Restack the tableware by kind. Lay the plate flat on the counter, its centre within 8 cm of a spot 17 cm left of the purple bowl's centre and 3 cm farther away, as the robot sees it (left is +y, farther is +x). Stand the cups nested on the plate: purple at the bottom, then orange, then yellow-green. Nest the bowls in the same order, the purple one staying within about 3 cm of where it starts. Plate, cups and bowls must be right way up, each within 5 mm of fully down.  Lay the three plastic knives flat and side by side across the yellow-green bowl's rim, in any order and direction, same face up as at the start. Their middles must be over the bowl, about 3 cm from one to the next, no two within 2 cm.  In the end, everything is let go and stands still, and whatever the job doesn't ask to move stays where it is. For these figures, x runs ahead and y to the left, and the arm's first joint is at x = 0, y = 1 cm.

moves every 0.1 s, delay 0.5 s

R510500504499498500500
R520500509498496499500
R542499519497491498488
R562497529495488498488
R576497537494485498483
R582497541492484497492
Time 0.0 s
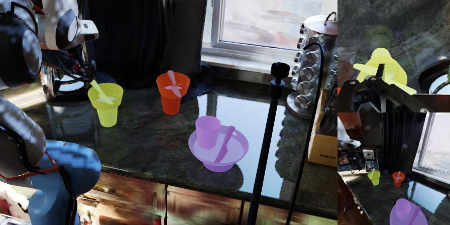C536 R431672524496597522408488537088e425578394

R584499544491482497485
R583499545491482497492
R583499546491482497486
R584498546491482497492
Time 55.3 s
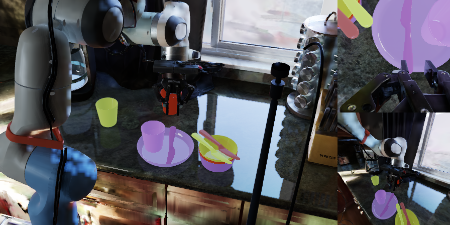C536 R507701524496594466400499508030e454585453

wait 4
R499508495499499500500
R499516492498498500500
R498529488497497500500
R497539486496496501500
R498542488497496501500
R499540490498496500500
R500532493
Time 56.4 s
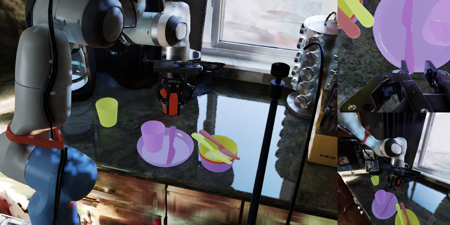C536 R507701523497594465400500508030e454586454

R501525495
R501519496
R501517496
R501513498
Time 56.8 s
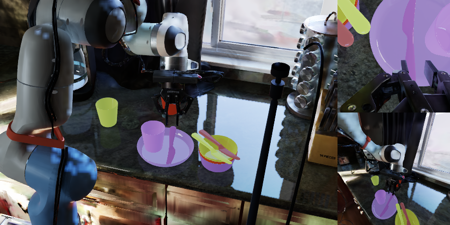C536 R506710519497592461400499505030e455587456

R501510499
R501508501
R501507501
R501506501
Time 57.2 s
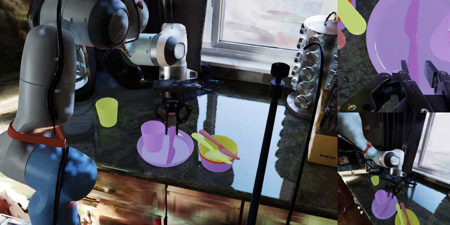C536 R506716517498591459400500504030e456589458

R501506501
R501506501
R501504500
R501502500
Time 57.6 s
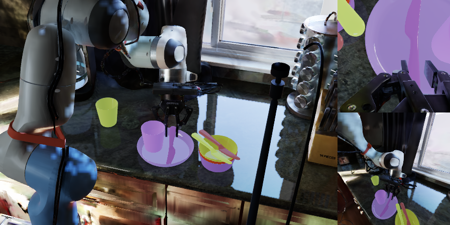C536 R506718516498591459400500504030e456589458

hold
hold
hold
R500499500500500501470
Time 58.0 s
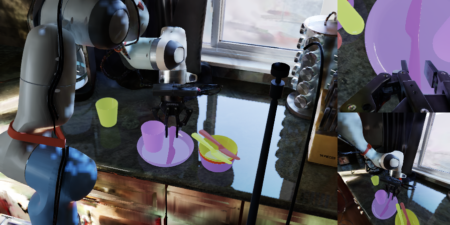C536 R506719516499592460400500503030e456589458

R500499500500500501470
R500499500500500501474
R500499500500500501482
R502489504500500501482
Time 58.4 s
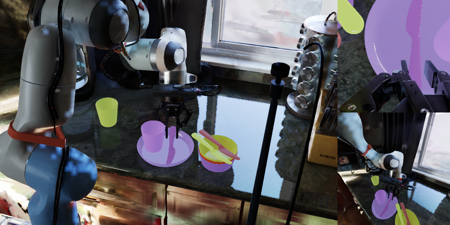C536 R506719516499592461400500503030e456589458

R504479508500500501482
R509459507500497501490
R512442505499495501490
R526438493499485500490
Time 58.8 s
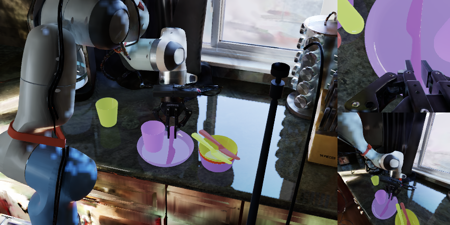C536 R506719516499592461400500503018e456589458

R539442483499476500490
R555461470498467500490
R565478462498462500490
R563492461498464500490
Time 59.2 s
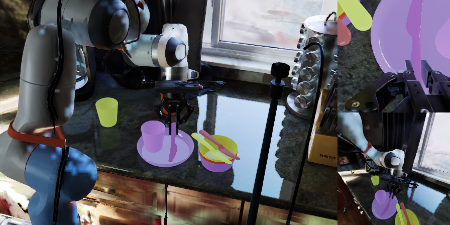C536 R508715518499592461400500501018e456588457

R556501464499467500490
R539502474500474500490
R526501482500480500490
R510498491500488500490
